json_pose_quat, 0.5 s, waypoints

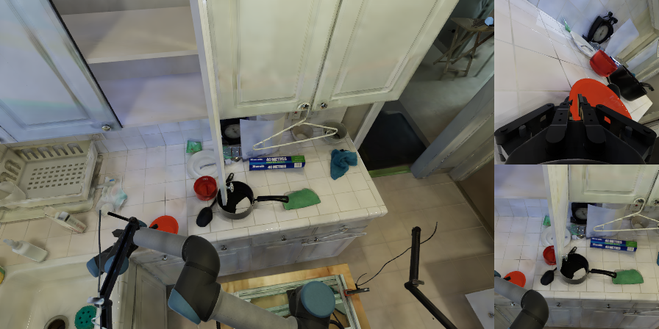R 438 636 35, 64 -68 -37, -39 -70 61, 7. Camera -95 265 1245, 56 -9 -82, -16 -99 0
{"arm": {"position": [0.438, 0.636, 0.035], "rotation": [0.388, 0.827, -0.043, 0.405], "gripper": 0.007}}

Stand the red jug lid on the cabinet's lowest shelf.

{"arm": {"position": [0.440, 0.636, 0.038], "rotation": [0.386, 0.827, -0.044, 0.406], "gripper": 0.000}}
